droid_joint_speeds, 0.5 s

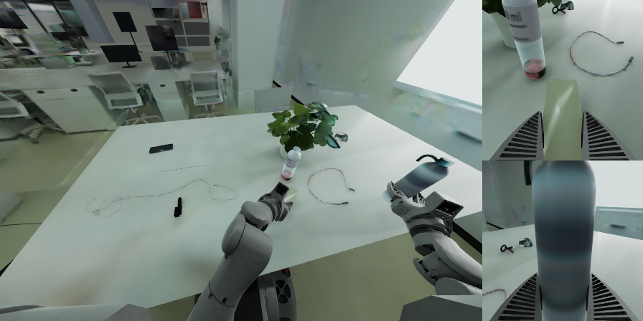R joints -103 -10 36 -127 38 -8 -16, 350 -644 152, 77 -58 -26, -60 -80 0, 69. L joints 73 -5 48 -134 43 69 -28, 356 -176 73, 53 -52 -67, -70 -71 0, 58. Base. Camera 58 21 629, 70 -1 -71, -2 -100 0

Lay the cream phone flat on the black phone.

[0.00, 0.00, 0.00, 0.00, 0.00, 0.00, 0.00, 0.76, 0.00, 0.00, 0.00, 0.00, 0.00, 0.00, 0.00, 0.86, 0.036, 0.032, -0.083]
